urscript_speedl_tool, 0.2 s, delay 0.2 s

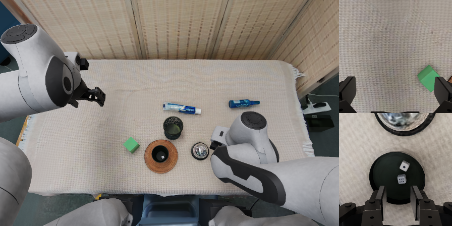R 229 802 111, 0 98 -19, 45 17 88, 28. L -299 598 277, 0 100 -1, 100 0 4, 85. Camera 876, -1 93 37, 100 1 0

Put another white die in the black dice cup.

speedl(in_tool([-0.008, 0.010, 0.025, 0.00, 0.00, -0.07]), a=5) # right
rq_move(171) # right
speedl(in_tool([0.000, 0.000, 0.000, 0.00, 0.00, 0.00]), a=5) # left
rq_move(0) # left
